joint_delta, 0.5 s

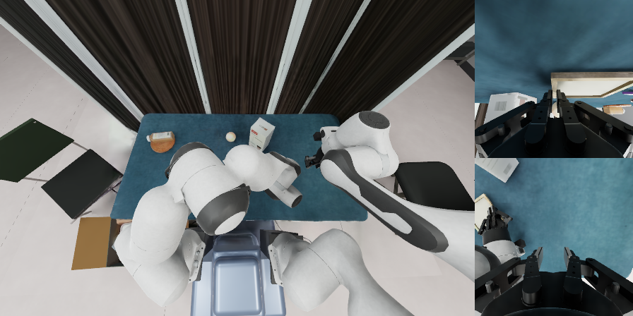R joints -144 41 131 -153 -34 119 -35, 358 -336 244, 0 0 -100, 6 -100 0, 36. L joints -38 38 -21 -120 81 112 -18, 419 -103 29, 67 45 -59, -56 83 0, 7. Camera 104 2 879, 40 1 -92, 3 -100 0

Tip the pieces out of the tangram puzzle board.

R500500500500500500500501 L485512512514503496495493
